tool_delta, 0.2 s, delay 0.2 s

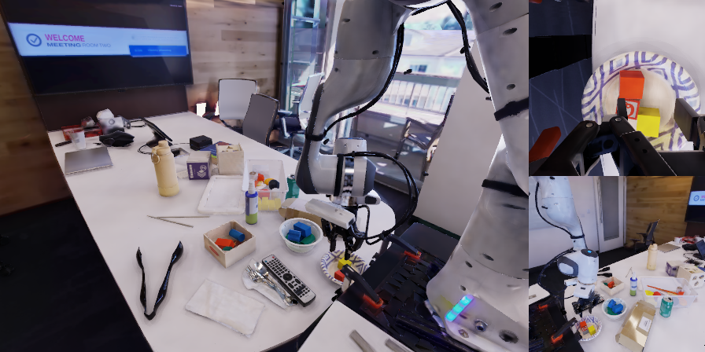R 238 553 580, 2 99 -16, -62 14 77, 48. Camera 657, 1 46 89, 100 -2 0

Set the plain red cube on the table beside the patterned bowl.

R497490511501501504499
